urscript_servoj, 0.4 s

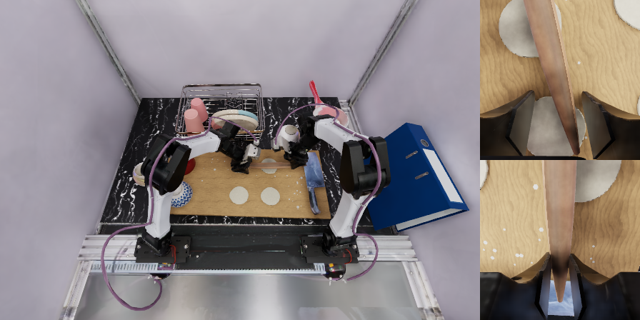R joints 10 110 78 -60 -26 -79, 324 -201 59, -9 43 -90, 99 1 -10, 21. L joints -32 121 81 -27 46 63, 329 -17 37, -16 -75 -65, -97 24 -4, 56. Camera -121 11 854, 51 1 -86, 0 -100 -1
servoj([0.1809, 1.9158, 1.3565, -1.0410, -0.4569, -1.3819]) # right
rq_move(194) # right
servoj([-0.5620, 2.1174, 1.4134, -0.4788, 0.8018, 1.1004]) # left
rq_move(92) # left

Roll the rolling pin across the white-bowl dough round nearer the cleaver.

servoj([0.1890, 1.9310, 1.3110, -0.9962, -0.4832, -1.3661]) # right
rq_move(226) # right
servoj([-0.5629, 2.1172, 1.4177, -0.5144, 0.8425, 1.1286]) # left
